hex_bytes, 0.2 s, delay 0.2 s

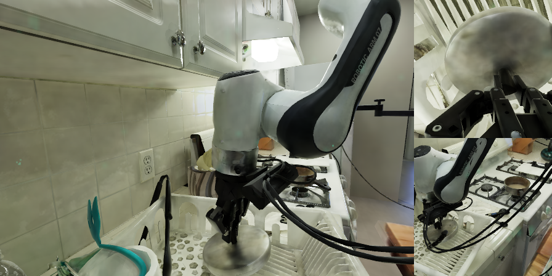R 41 283 411, -5 99 16, -69 8 -72, 22. Camera 373, -1 16 99, 100 4 0

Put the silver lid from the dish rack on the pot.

7E17925D98237DB89BFF9
